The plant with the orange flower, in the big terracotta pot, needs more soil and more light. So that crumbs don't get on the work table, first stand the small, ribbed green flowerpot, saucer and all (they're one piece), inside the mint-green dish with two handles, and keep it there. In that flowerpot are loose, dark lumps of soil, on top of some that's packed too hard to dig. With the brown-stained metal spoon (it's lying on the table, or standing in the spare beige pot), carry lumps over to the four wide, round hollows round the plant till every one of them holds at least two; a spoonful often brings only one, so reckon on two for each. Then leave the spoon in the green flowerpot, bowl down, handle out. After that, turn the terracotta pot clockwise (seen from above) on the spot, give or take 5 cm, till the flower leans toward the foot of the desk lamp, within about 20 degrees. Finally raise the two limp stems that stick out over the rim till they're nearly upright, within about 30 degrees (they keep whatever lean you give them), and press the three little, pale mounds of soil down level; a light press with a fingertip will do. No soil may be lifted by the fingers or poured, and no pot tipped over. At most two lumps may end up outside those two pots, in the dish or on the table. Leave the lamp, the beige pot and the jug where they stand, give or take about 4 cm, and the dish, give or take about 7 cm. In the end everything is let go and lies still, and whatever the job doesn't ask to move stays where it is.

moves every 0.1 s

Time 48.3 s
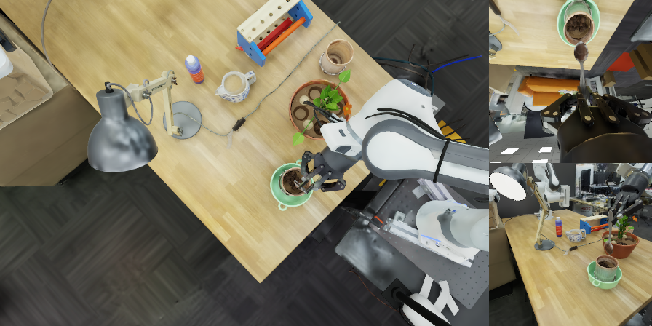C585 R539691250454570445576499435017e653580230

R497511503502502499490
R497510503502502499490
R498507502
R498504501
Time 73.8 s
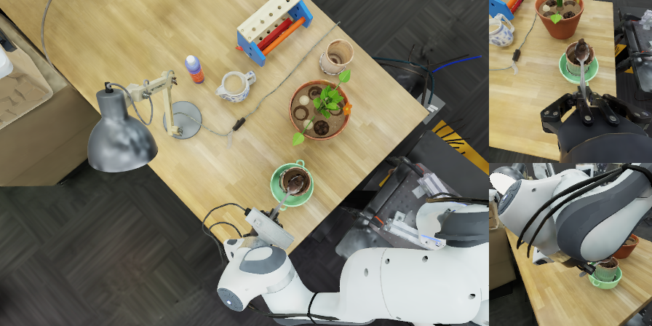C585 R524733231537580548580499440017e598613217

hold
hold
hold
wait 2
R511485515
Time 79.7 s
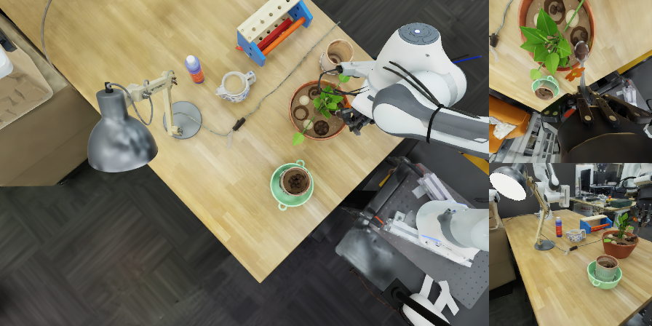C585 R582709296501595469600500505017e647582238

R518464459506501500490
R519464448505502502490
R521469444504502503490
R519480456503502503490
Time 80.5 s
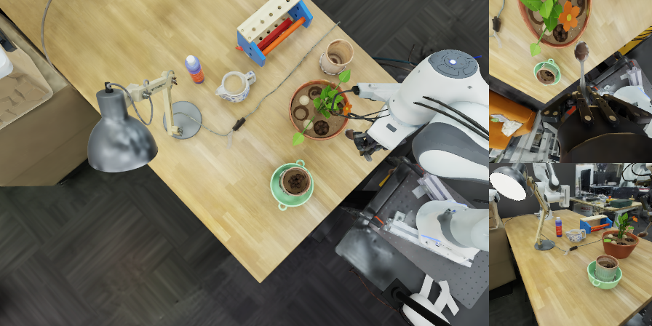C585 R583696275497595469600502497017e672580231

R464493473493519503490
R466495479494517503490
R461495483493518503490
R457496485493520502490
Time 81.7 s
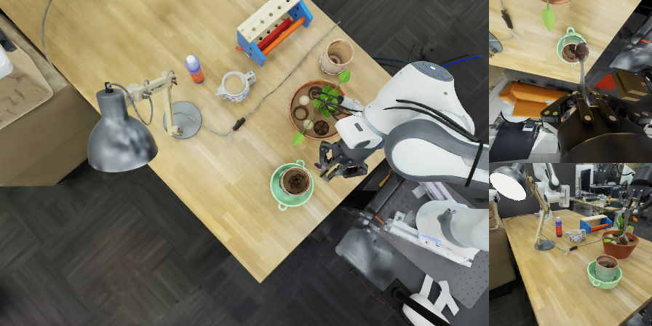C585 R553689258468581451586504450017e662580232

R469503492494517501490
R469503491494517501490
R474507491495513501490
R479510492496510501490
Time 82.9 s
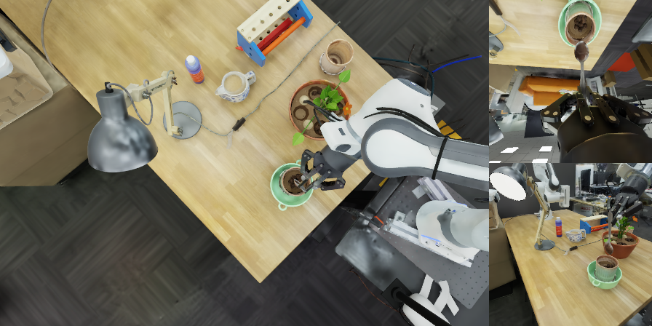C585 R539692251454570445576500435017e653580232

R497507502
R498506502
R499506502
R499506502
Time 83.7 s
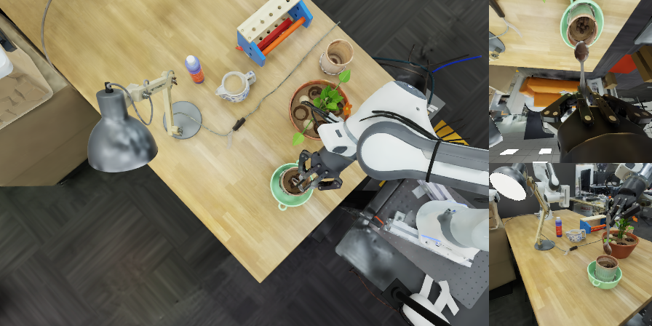C585 R538694251454571447576501435017e652581232

R502500500
R502500500
R502499499
R502499499
R501499499
R501499499
R501498499
R501498499
R501498499
R498512497494501506490
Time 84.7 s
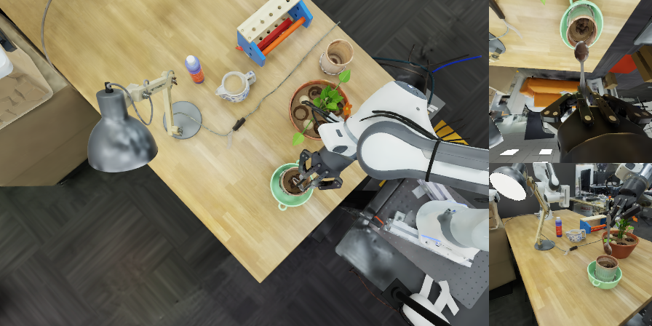C585 R538694252454571447576501434017e652581232

R495526494490502511490
R495532495490501512490
R499542498493498507490
R500546500496496503490
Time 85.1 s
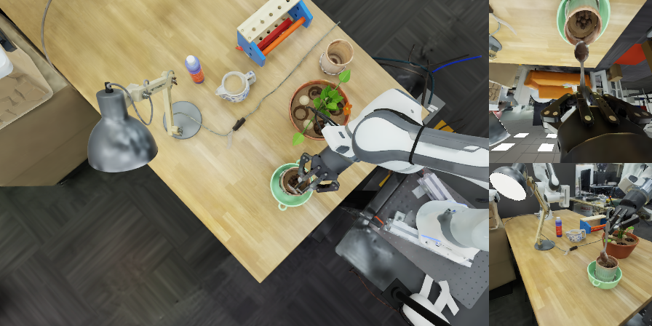C585 R538702249445561443573502431017e645582233

R499544501499496500490
R497541502500496499490
R491531500506497495490
R485522495511497491490
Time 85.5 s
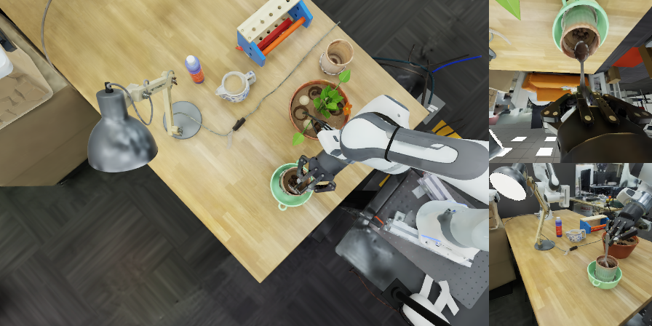C585 R539713249448564444574501432017e637585233

R481516492517498487490
R480513488519498483490
R481511487519499483490
R483509489518499484490
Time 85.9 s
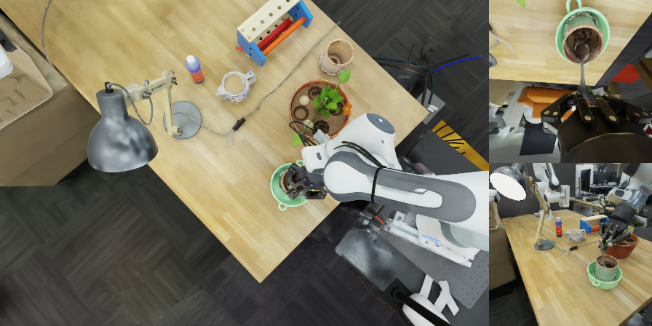C585 R535717246458579455575502434017e635585229

R487510493517500485490
R489512496517500485490
R490515497517500484490
R490518497518500483490
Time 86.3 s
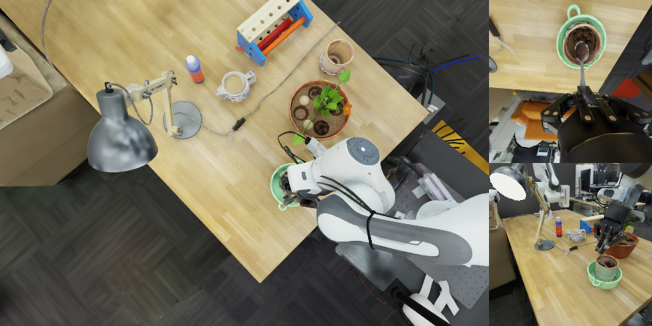C585 R533718243470591470575503434017e634585226

R490521497518501483490
R489523498519501483490
R490524501519501483490
R490524503519501482490
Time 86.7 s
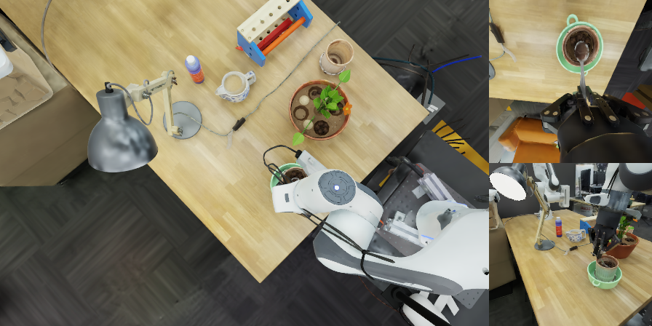C585 R531722239485598486576503435017e630587222

R492524505519501482490
R494524507519502481490
R495523509518501481490
R497522511517501482490
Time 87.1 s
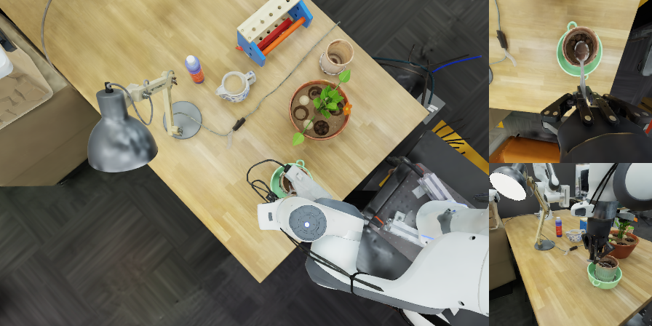C585 R528726236500600504576503435017e622591215

R499521513516501482490
R501520514515502483490
R502514515510501488490
R504510515504501493490
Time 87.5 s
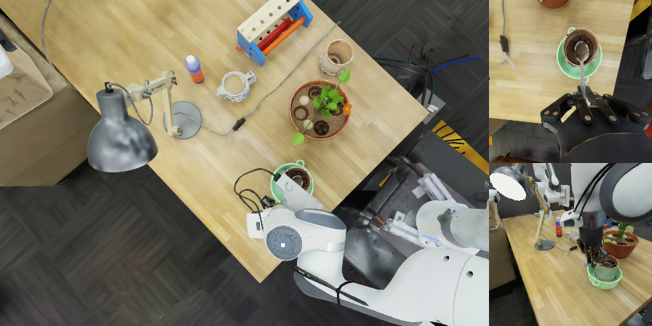C585 R527729236509599513576502435017e617595210

R505508515502501496490
R506508515502501496490
R506508514502501496490
R506508513502500496490
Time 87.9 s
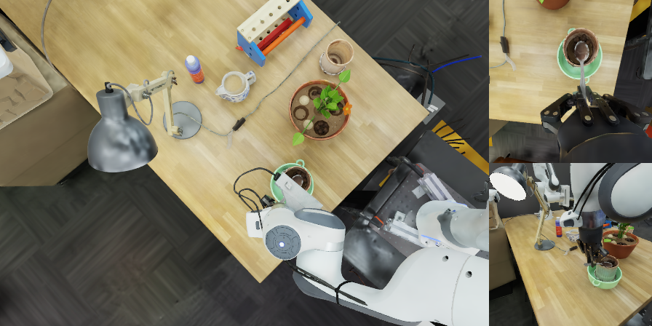C585 R527729236509599514576502435017e616596210

R503509509506501493490
R499509506509501489490
R496507501511501488490
R491504497511500489490
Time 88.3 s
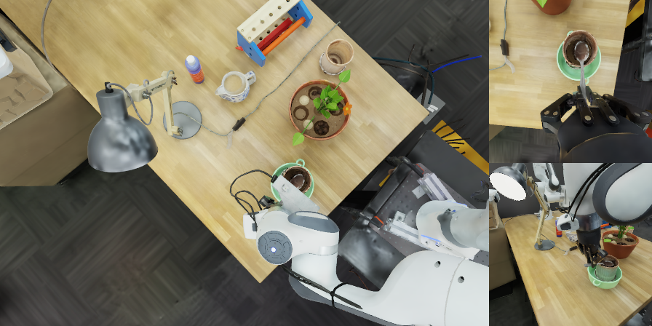C585 R527730236515597518576500435017e614598208

R488503493514500488490
R488501493515500487490
R488501494516501487490
R489502498513501490490
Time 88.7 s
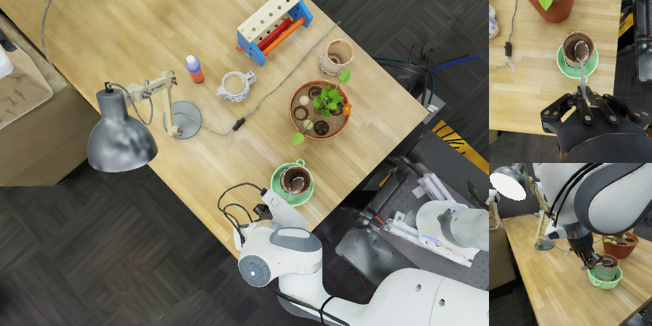C585 R525730232523594527576500435017e610602203

R492506502513501489490
R494508505514501488490
R496509506515501488490
R495509505514500489490
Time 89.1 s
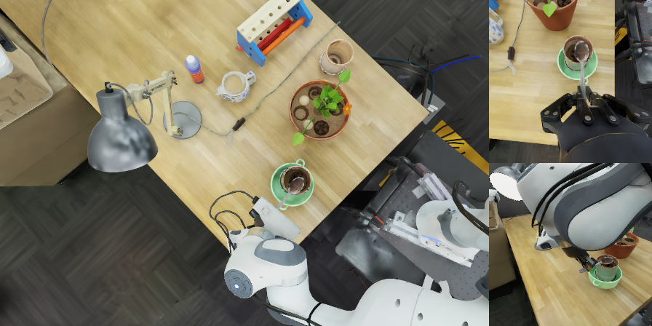C585 R524731232532587536576499435017e605610199

R496509505513500489490
R497507505510500492490
R497504505507501494490
R498501505506501496490
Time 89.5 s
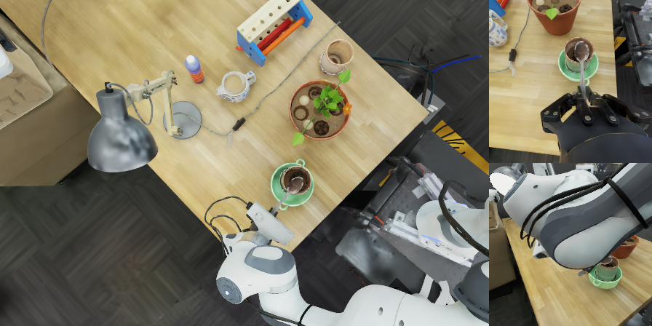C585 R523733232537583542576499435017e601615196

R499499505505501497490
R500498505504501497490
R501499505504501497490
R500500504503501498490
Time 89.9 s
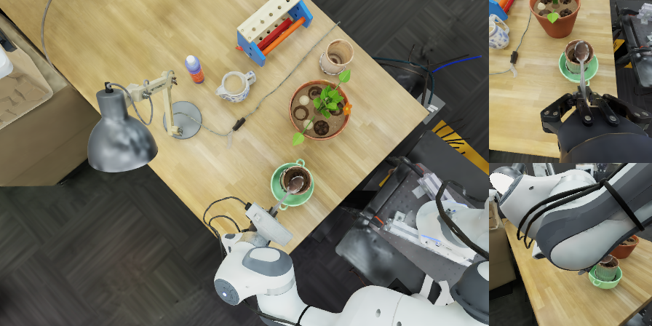C585 R523733232538581544576500435017e601617195

R500502503
R499502502
hold
hold
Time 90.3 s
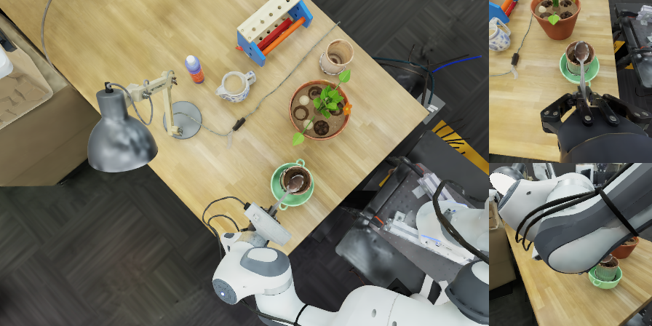C585 R523733233539580545575500434017e600618195

hold
R501499498
R501500498
R502500498
R502500498
R502500498
R502499499
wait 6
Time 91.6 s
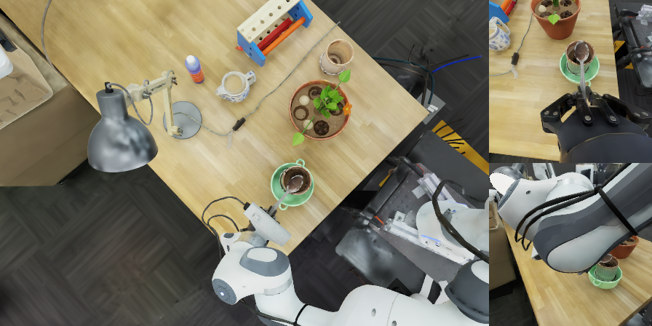C585 R522733233539580545575500434017e600618196

hold
hold
hold
hold
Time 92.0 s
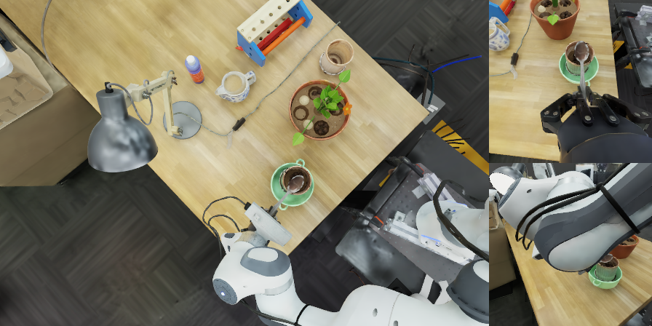C585 R523733233539581545575500434017e600617196

hold
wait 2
R498490499494500506490
R497480499488500511490
R499470499482500516490
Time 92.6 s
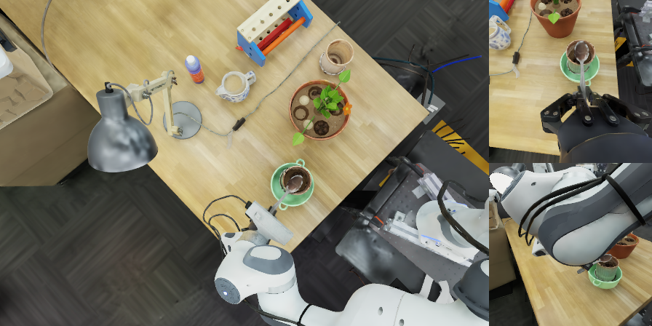C585 R522731233535584542576501434017e603613198

R503463499478500518490
R508461500475499519490
R511462501474499519490
R514465502475499519490
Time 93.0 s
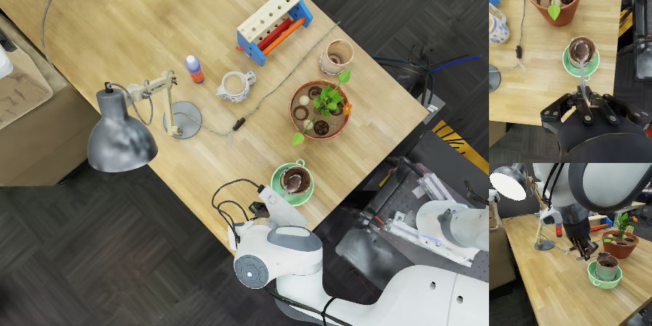C585 R521719235518596523575502434017e614598207

R514467503475499520490
R515469504476498520490
R515470506476498520490
R516471508477498520490
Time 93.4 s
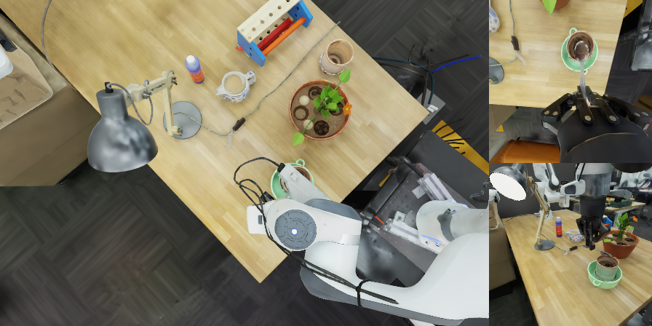C585 R525710237501600501575500433017e628588218

R516471511477498521490
R516472514478498521490
R516473516478499521490
R517475518479499522490
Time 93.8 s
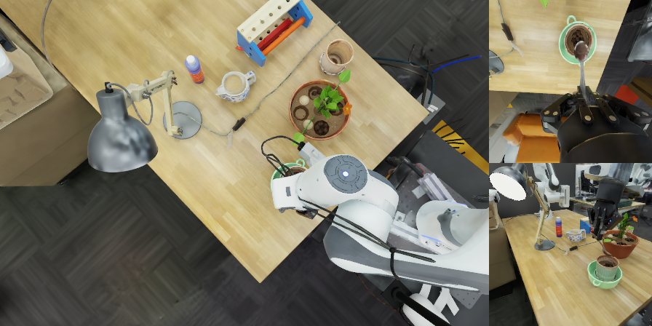C585 R530702240483596477575498434017e641583226

R516477520480499522490
R516481522481500521490
R514484522484500519490
R512487519486500516490
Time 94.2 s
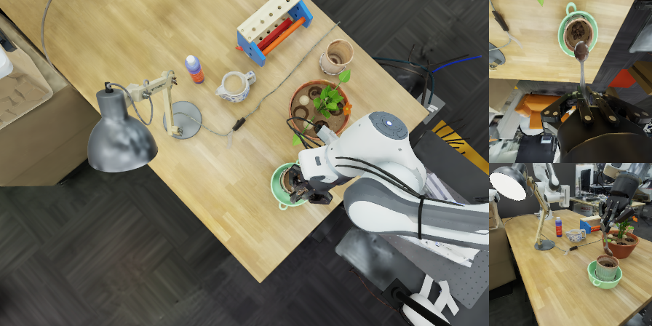C585 R535697246466585460575499434017e650581231

R506490512490499511490
R503492510492499510490
R501493510493499509490
R501494511493500509490
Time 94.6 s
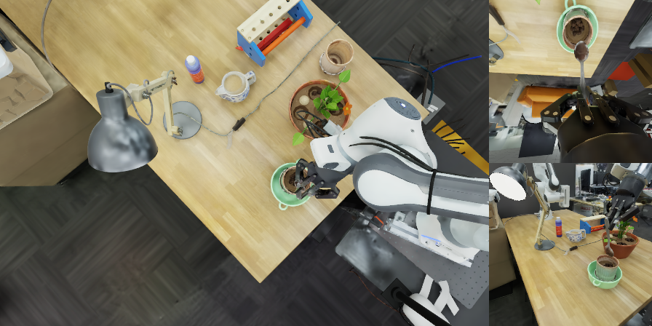C585 R538696247461580454575499434017e653580232

R502494513493500509490
R502493515493500509490
R502492515493500509490
R501493514494501508490
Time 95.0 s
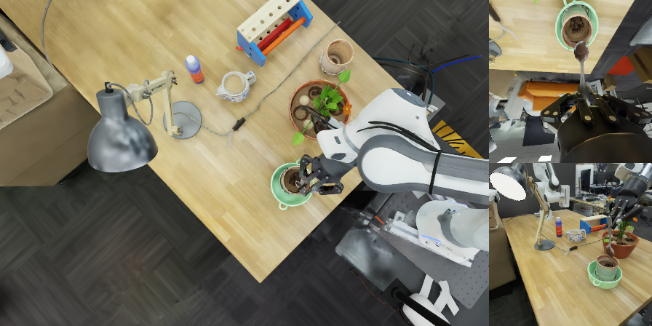C585 R540695249457574449576498434017e654580233

R498494512496501507490
R497495509498501506490
R495496508499500505490
R495496508500500504490
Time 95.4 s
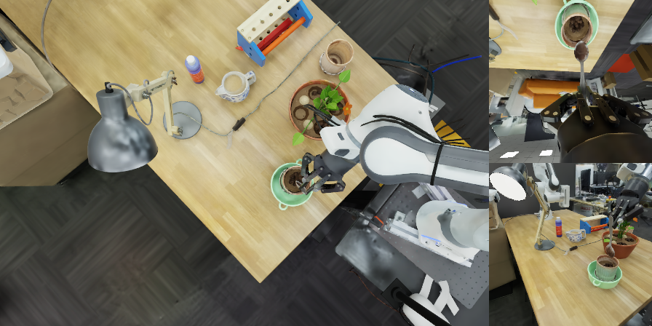C585 R540695249455571447575499434017e654581234

R495495508500501504490
R495496508500501503490
R496497506
R496498503
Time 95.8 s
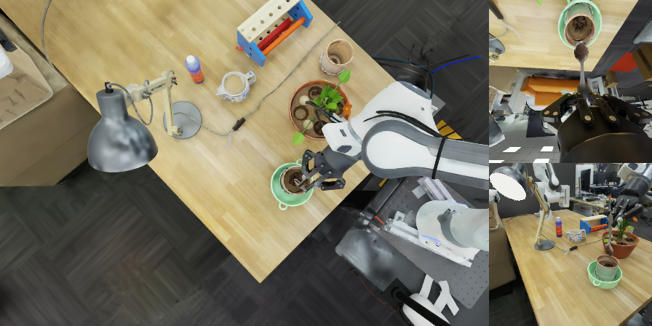C585 R540694251452570447575501434017e654581234

R496499501
R497500500
R498501499
hold
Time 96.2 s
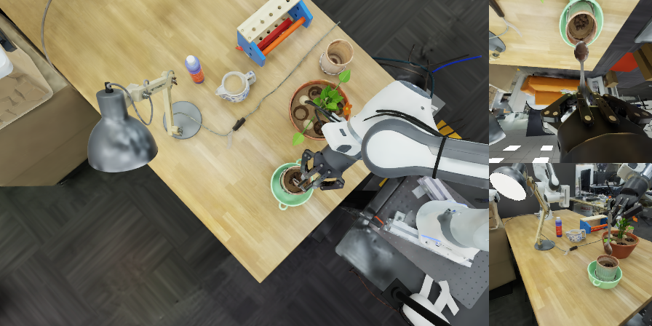C585 R539693251452570447575501434017e654581234

R500502501
R500502501
R500502501
R500502501
R500502501
R500502501
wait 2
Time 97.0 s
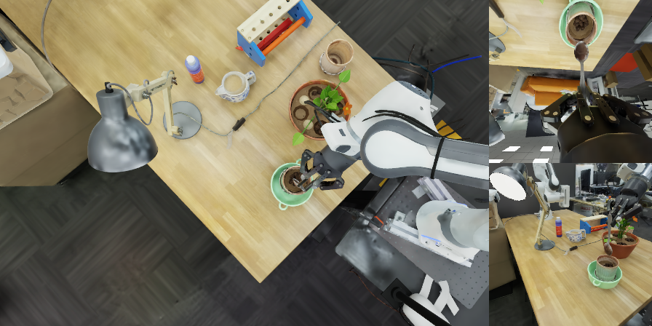C585 R539694251452570447575501434017e654581234

hold
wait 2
R497514499495500505490
R494528499491501510490
R493537500490501512490
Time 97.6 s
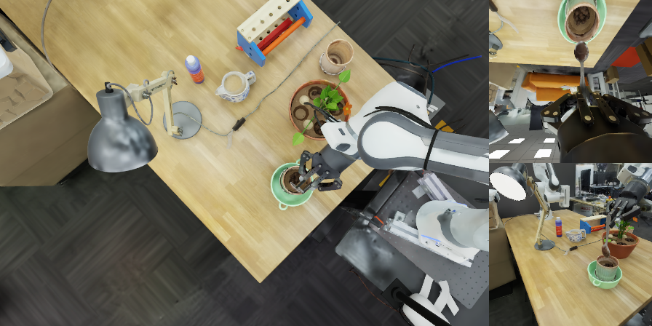C585 R538696250448563443574501433017e649581233

R499547503495500507490
R503550503499498501490
R502545502502497499490
R500539501503498498490
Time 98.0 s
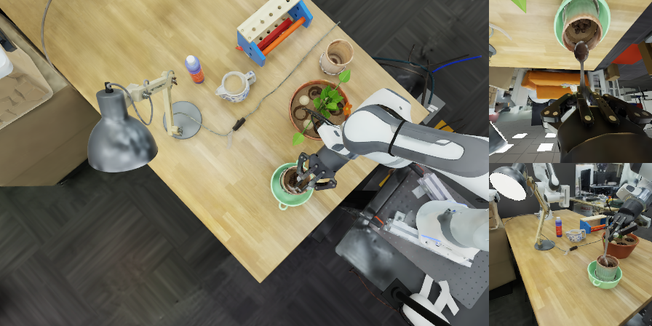C585 R539709250447561441574499433017e636585232

R494529497509498494490
R490521493514499490490
R486513491519499487490
R486509488521500484490
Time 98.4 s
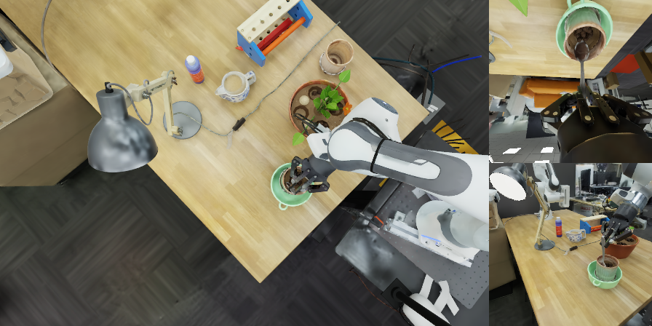C585 R536715249454572448575500434017e632586229

R489511488522500484490
R492510490521501485490
R495510493520501485490
R496511495519501486490
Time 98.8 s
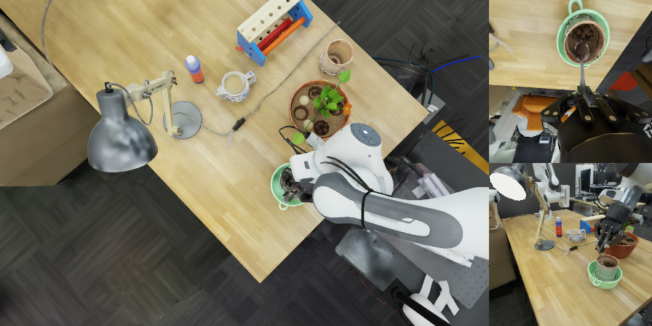C585 R533719244468587463576500435017e631586224

R496512497519502486490
R495515497519502486490
R494517498520502485490
R494517499520501485490
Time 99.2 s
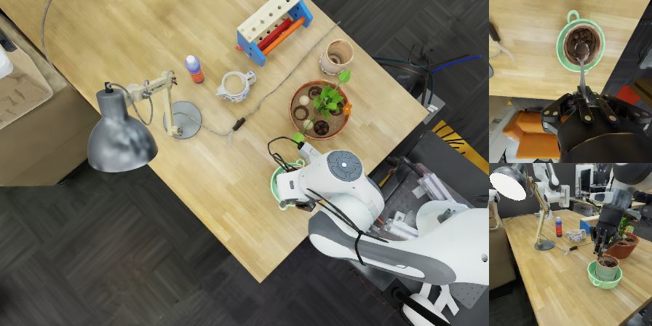C585 R531722241482596479576500435017e629587219

R495518501520501485490
R497519503520502484490
R498518503519502484490
R499518503518501484490
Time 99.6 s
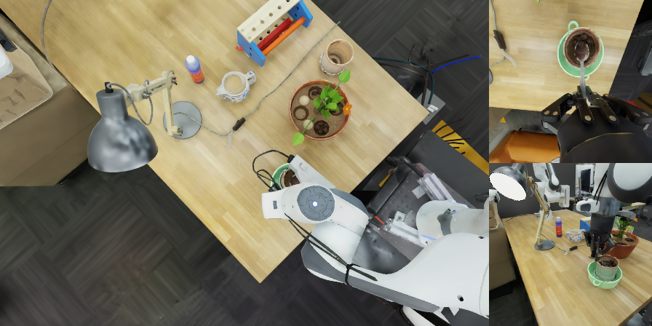C585 R530726240496600498576501435017e623591211

R500517505516501485490
R500517506515501486490
R500515506515501487490
R501513506514501487490
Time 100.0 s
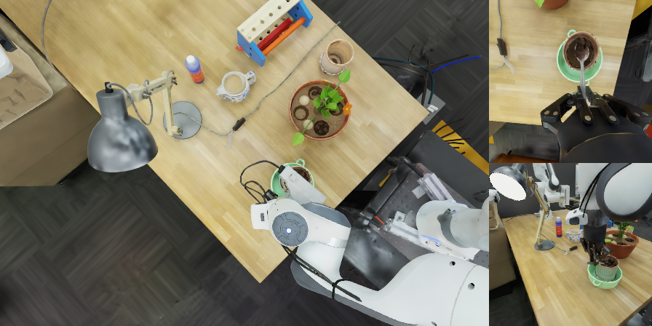C585 R529730239509599511576500435017e617597204

R500507506508500492490
R501502507502500497490
R502499508
R503497507
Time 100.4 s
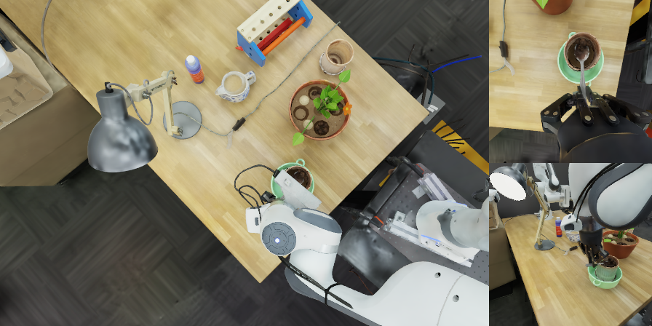C585 R529732239513598516576501435017e614600201

R504497505
R505498504
R505498503
R505498503
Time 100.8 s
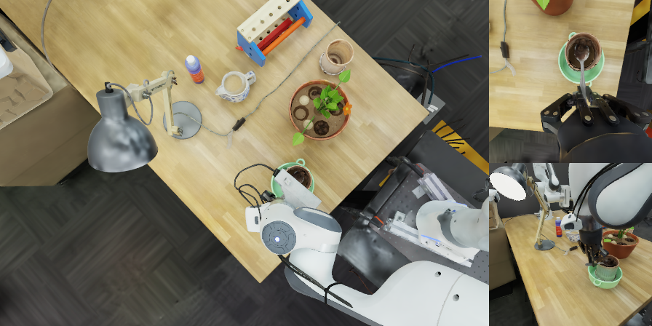C585 R528732240513598516575501434017e614600201

R502500499503500496490
R499502494508500492490
R494500490509500491490
R489500487510500492490
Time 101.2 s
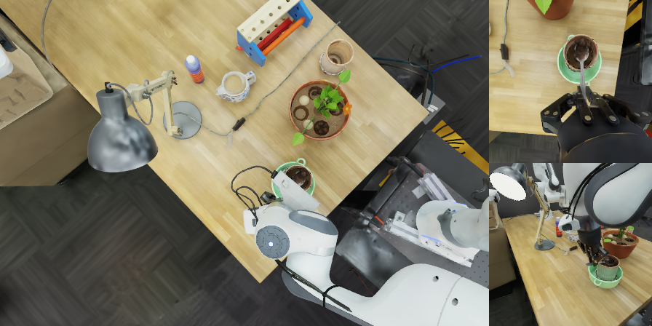C585 R529730239518597519575499434017e613601200

R485501485512500492490
R484501486513500491490
R485501486514500491490
R486503489513500493490
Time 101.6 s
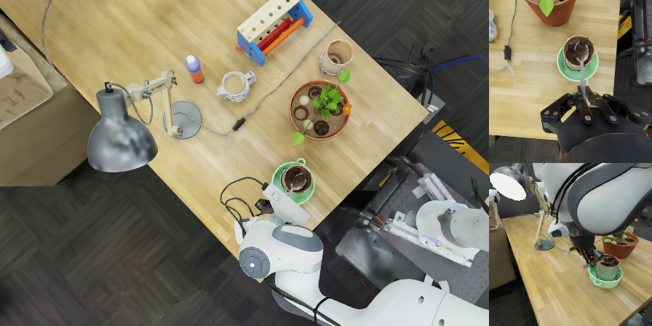C585 R526729235526593527575498434017e610606195

R488507492513500492490
R490510494514500490490
R491511496515500490490
R490512497514500491490
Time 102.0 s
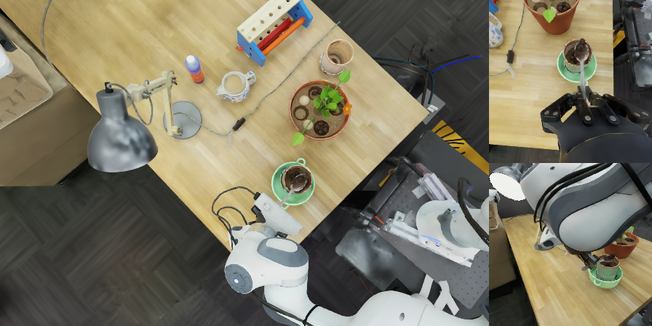C585 R526730234534587536575498434017e606613191

R491513498513499492490
R492511499510499495490
R492508499507500497490
R493506498504500499490
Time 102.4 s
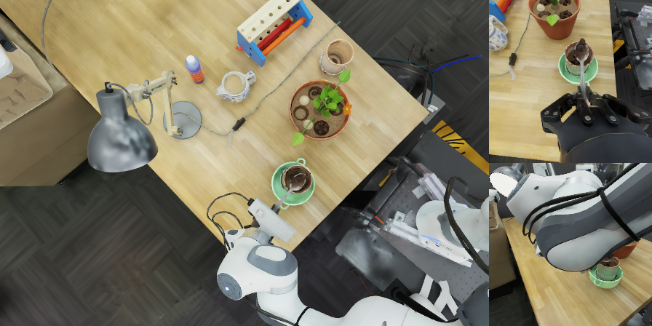C585 R525732235539582543576498435017e603619188

R494503497503500499490
R495502497
R496503496
R497504496
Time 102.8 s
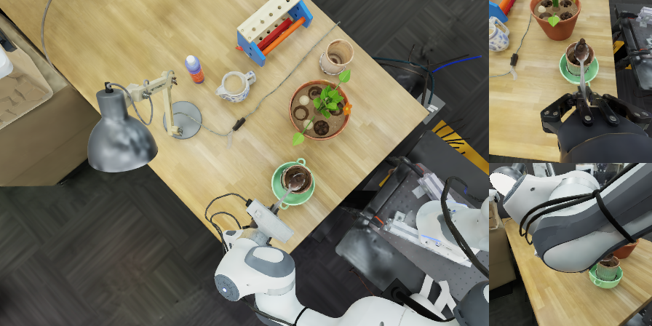C585 R524732234539581544576499435017e602620188

R498504497
R499503499
hold
hold
